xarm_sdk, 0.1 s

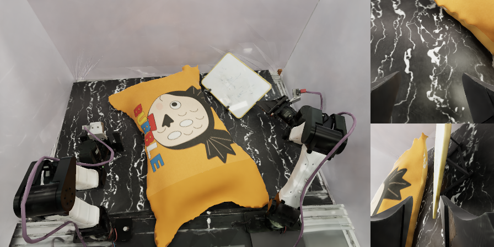R 471 -355 103, 84 54 2, 34 -50 -80, 41. L 353 322 52, 96 2 -30, 4 -100 7, 89. Camera -102 18 841, 55 -3 -84, -5 -100 0
right.set_servo_cartesian([471.3, -354.9, 102.9, -88.3, -36.8, -58.7])
right.set_gripper_position(393)
left.set_servo_cartesian([353.0, 322.5, 51.7, 167.0, -72.3, 14.6])
left.set_gripper_position(850)

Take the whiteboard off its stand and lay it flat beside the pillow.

right.set_servo_cartesian([497.6, -341.0, 83.3, -90.9, -33.6, -56.7])
right.set_gripper_position(404)
left.set_servo_cartesian([353.1, 322.5, 51.8, 167.0, -72.4, 14.6])
